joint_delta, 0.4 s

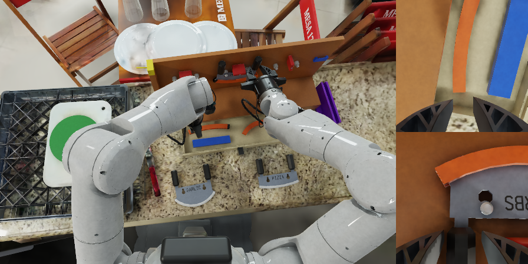R joints 49 -60 -78 -107 -40 22 16, 614 -211 217, 90 14 -41, -15 99 -1, 35. L joints -41 -96 60 -81 -111 44 -35, 437 11 95, 0 0 -100, -94 -35 0, 29. Camera 137 4 974, 30 -1 -95, 0 -100 1

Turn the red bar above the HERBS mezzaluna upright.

R564491510410516508557475 L500500500500500500500501
